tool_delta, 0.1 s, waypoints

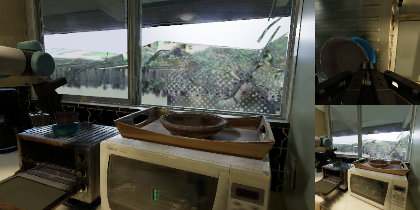R -433 189 855, 11 95 28, -36 30 -88, 4. Camera 546, 0 16 99, 100 -1 0

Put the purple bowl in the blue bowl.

R500504509500500500496
